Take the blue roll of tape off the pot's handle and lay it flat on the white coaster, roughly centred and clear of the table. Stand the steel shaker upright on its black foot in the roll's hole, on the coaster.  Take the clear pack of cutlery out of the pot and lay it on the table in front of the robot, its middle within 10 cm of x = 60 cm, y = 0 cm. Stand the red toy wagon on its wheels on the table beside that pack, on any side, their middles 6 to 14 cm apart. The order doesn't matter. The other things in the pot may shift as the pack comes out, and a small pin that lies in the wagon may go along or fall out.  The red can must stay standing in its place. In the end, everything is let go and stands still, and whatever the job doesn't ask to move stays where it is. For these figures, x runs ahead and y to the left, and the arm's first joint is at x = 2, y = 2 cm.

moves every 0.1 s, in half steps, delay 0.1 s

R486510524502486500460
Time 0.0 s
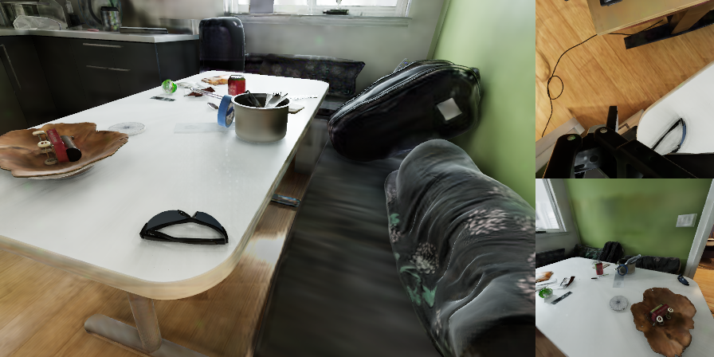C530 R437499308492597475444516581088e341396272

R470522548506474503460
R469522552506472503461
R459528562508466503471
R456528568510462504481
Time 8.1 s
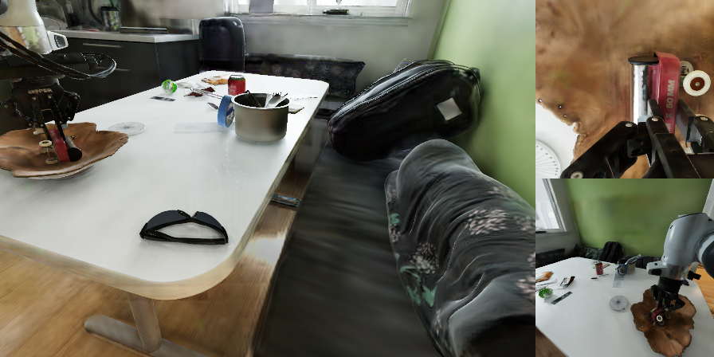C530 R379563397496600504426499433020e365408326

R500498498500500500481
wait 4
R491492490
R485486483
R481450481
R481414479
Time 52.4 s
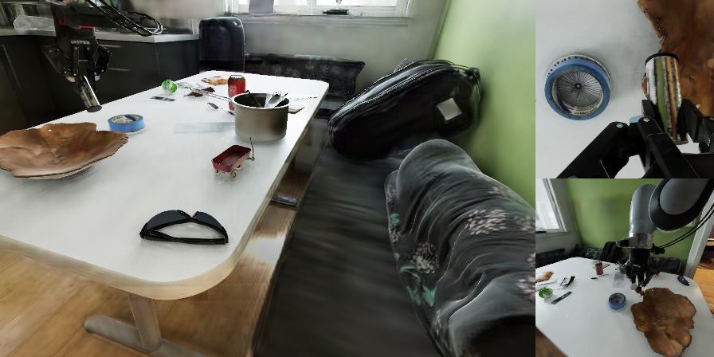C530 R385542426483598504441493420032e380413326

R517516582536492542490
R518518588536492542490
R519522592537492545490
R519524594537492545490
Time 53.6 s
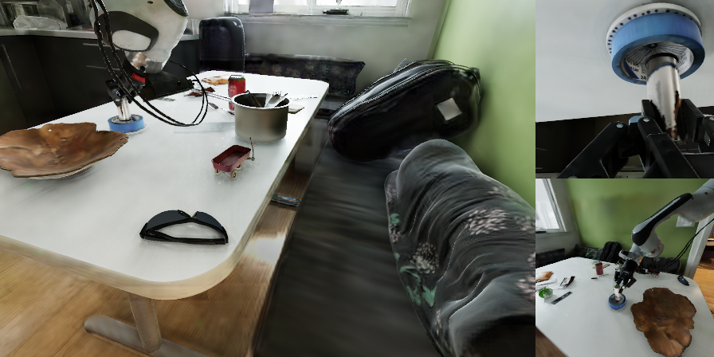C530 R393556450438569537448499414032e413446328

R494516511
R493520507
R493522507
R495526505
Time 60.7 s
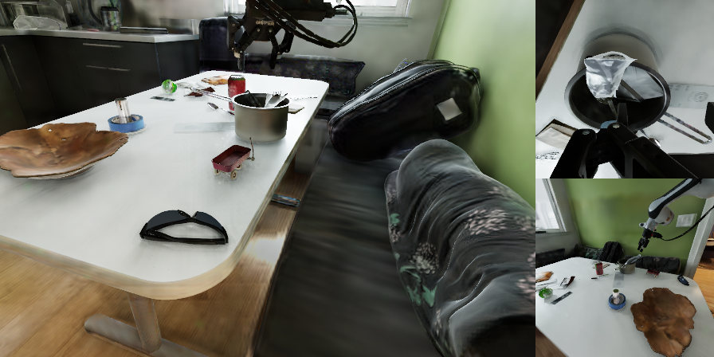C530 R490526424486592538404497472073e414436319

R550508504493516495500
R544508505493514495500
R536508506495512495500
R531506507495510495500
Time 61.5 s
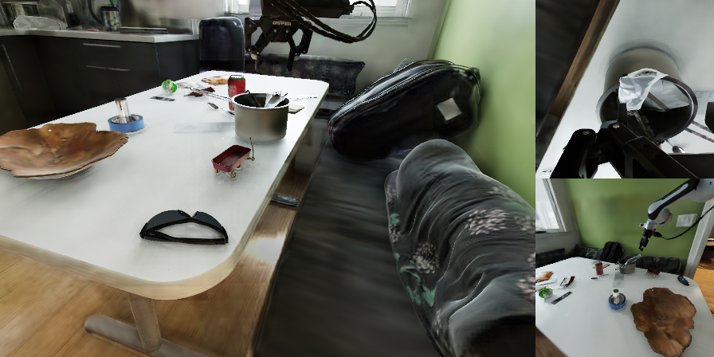C530 R499527422491593535402498480073e416441321

R517506509497506495500
R513506508496504497500
R511506510496504497500
R509506510496504497500
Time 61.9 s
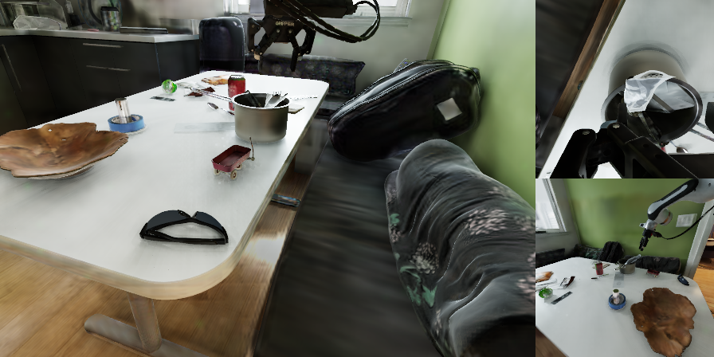C530 R501527422492593535402498481073e416443321

R509506510496506497500
R505504507
R503502505
hold
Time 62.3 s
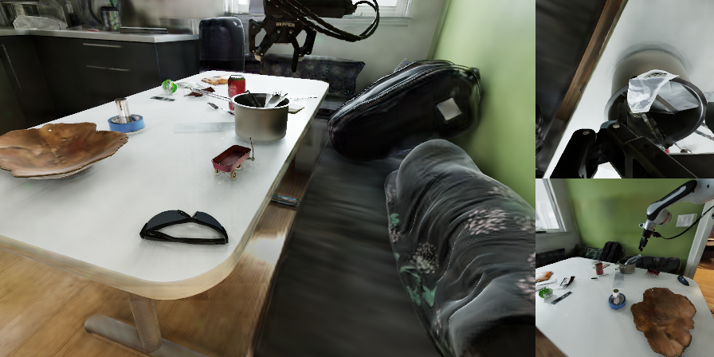C530 R501527423493594534401499483073e416444323

hold
hold
hold
hold
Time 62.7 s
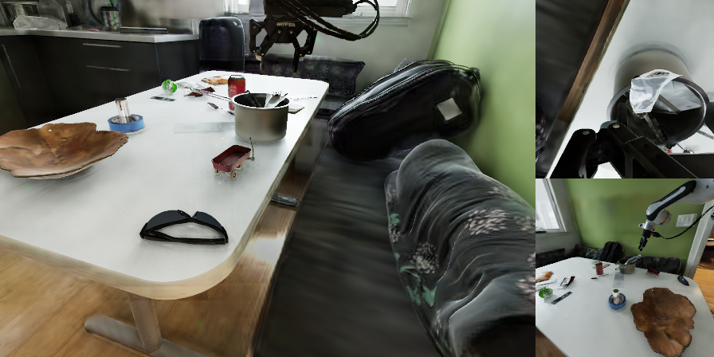C530 R502527423494594533401499484073e416444323

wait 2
R498528510504498501500
R498554522506498501500
R499570530508498501500
R502574539510498500500
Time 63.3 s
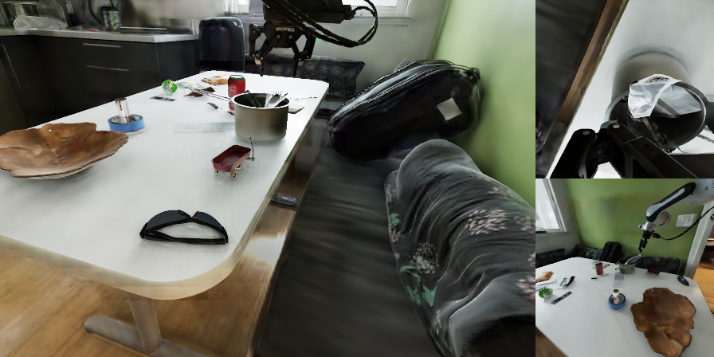C530 R501531423493594533401498484073e416446324

R505564541509498497500
R506552539509498497500
R506540536509498495500
R509534532507498495500
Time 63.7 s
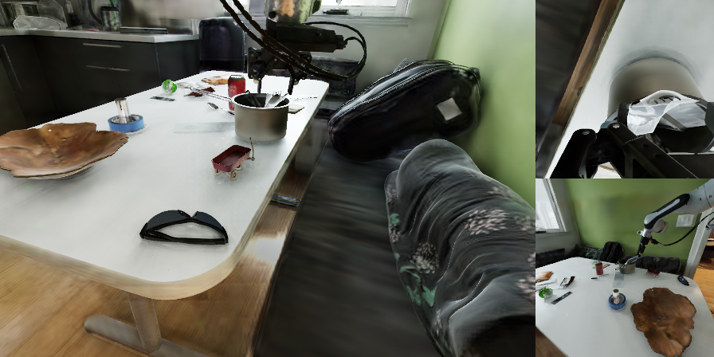C530 R500542426492594534401497484073e418453326

R508528528507498495500
R508524526505498495500
R509514520505498495500
R510508516505498495500
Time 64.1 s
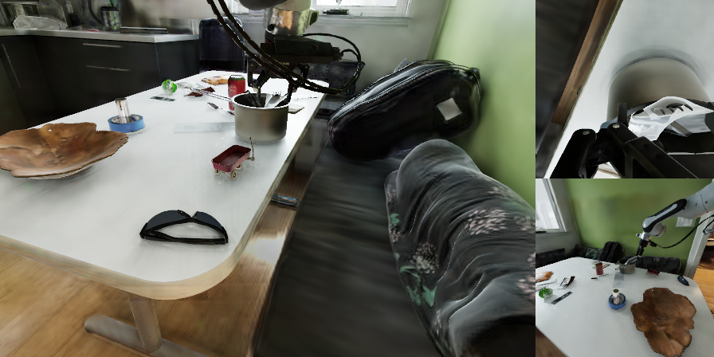C530 R500546429492593535401497484073e418457327

R510502512505498495500
R510500512505498495500
R508498511505498497460
R509500510505498497460
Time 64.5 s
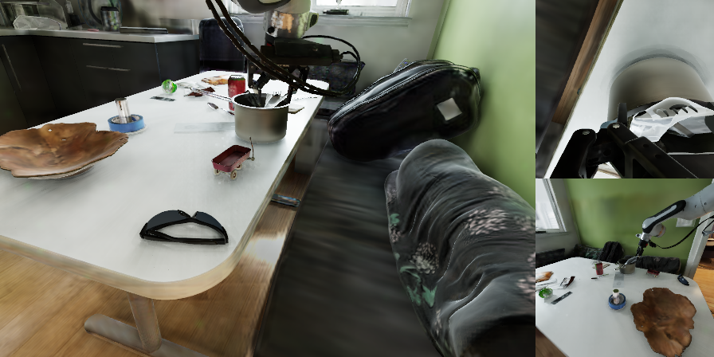C530 R500547429492593535401498485071e418458328

R507500509503498496460
R503502507503498496460
R501502506502498498460
R500500502500498500461
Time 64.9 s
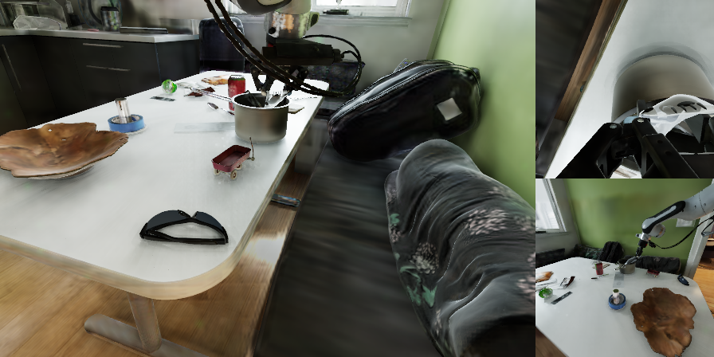C530 R501547431494593537401499484036e418459328

R498500500500498500469
R498500500500500500469
R498500500500500502468
hold
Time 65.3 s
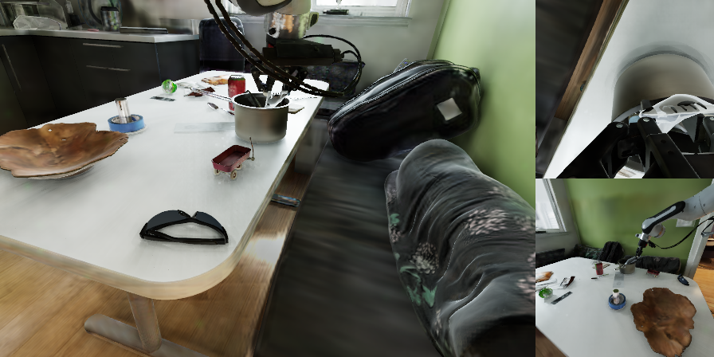C530 R501547431494593537401500483032e418459328

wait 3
R500490490
R501480480
R502466462
R503454446
R502440429
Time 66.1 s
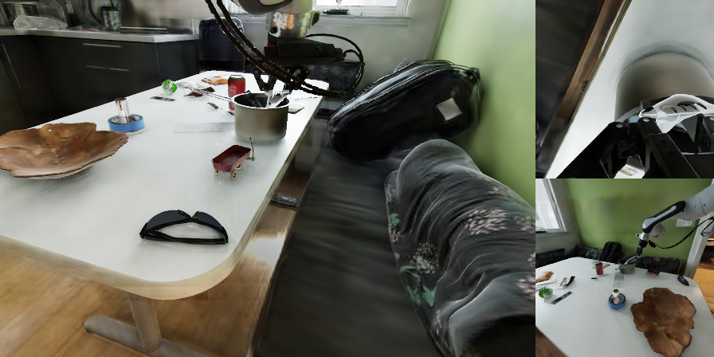C530 R503546430494593537401500484032e418459327

R496434416
R488422413503498505490
R482414414507498505490
R477398417517498507490
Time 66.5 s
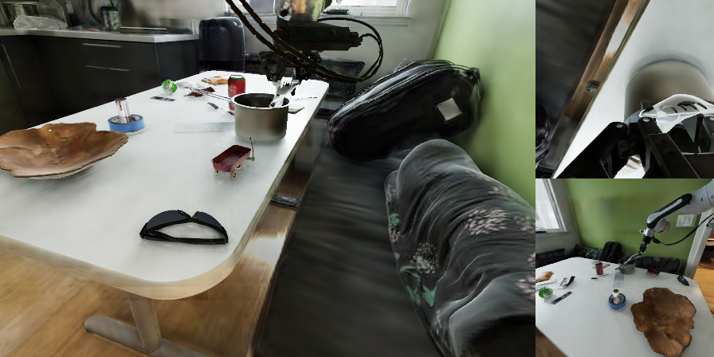C530 R507537422495592539401501484032e420451321

R477388419525498508490
R474418437519500505490
R472452451510500502490
R468484470
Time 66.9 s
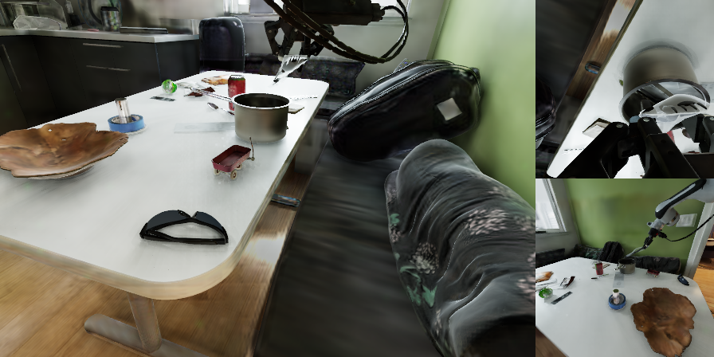C530 R508523413491587548401499483032e420440312

R467500489
R473502493
R479500490
R480500485
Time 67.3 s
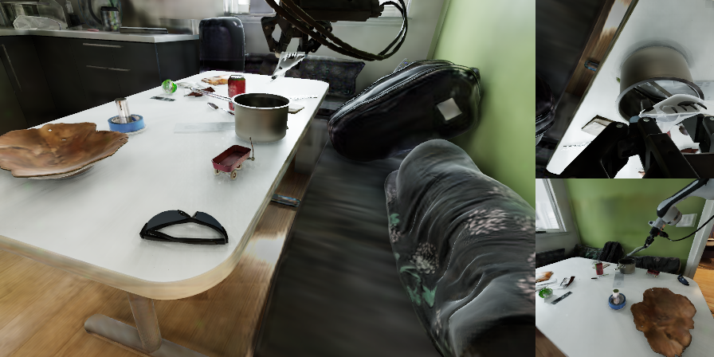C530 R507521412492586550401500483032e419436310

R481506483
R483514483
R488516488
R493514495
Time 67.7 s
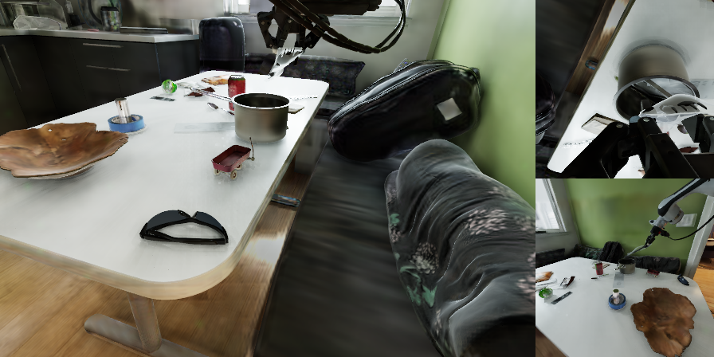C530 R505520410492587549401500484032e417433309

R498508502
R501502504
R503498507
R505498507
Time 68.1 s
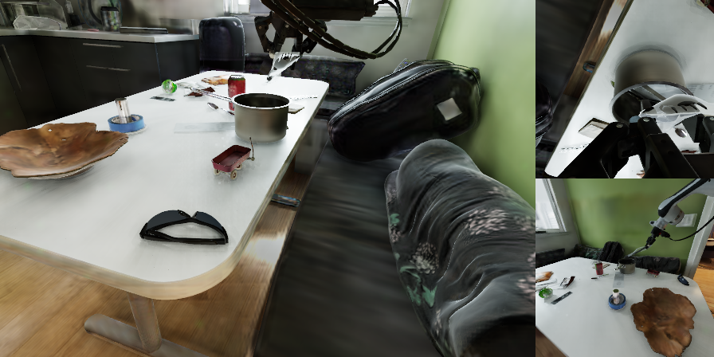C530 R504522410492587549401500483032e417432308

R505498507
R505498507
R505498507
R503498507
R503500505
R503502505
R502504502
R502504502
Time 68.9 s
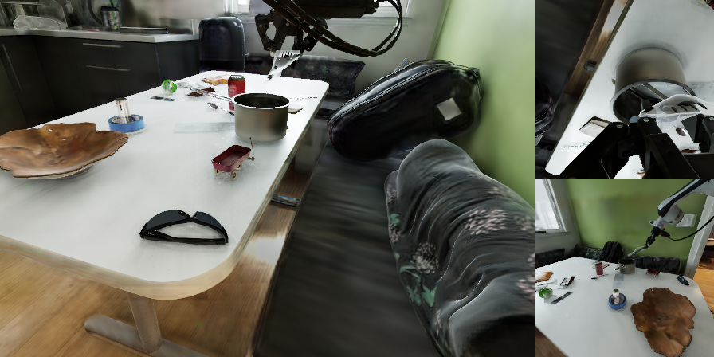C530 R504521410492587549401500483032e417432308

R502504500
R502504500
R478506484506502503490
R453508466512506504490
R435510451516508503490
R414510433516508503490
R400508421512506500490
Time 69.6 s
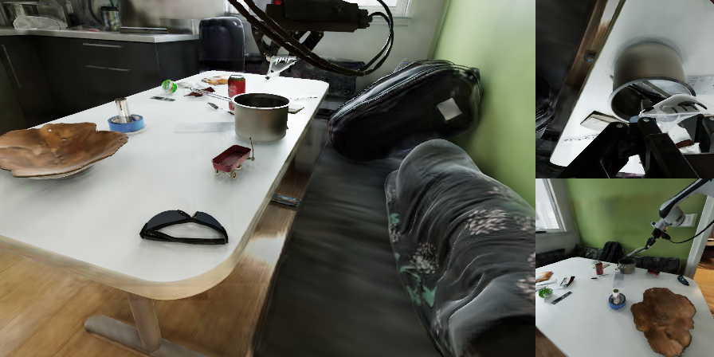C530 R501524409492583556401499486032e416430305

R394506418510506500490
R392516417506506499490
R392526417
R398530420500504498490
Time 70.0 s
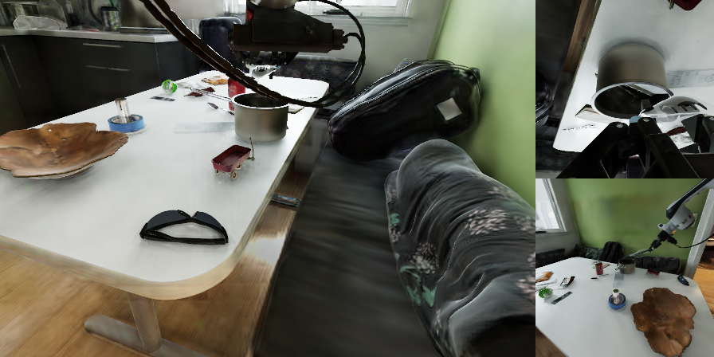C530 R491526402492577563401498490032e413422297

R401538425
R405542425
R412540431497500495490
R414544433
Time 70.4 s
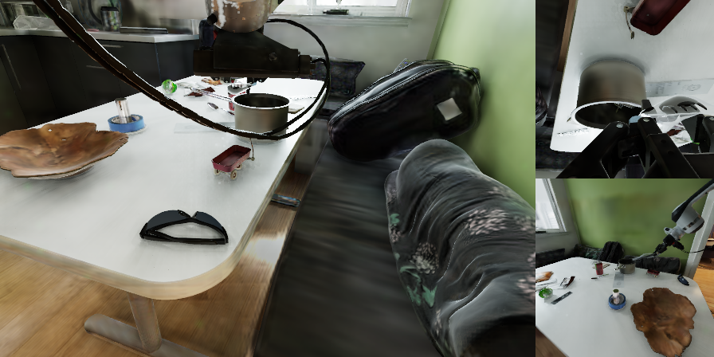C530 R480533394493575565400498492032e410418291

R416546433495500495490
R421544436494498497490
R421546438494498497490
R423548441495498495490
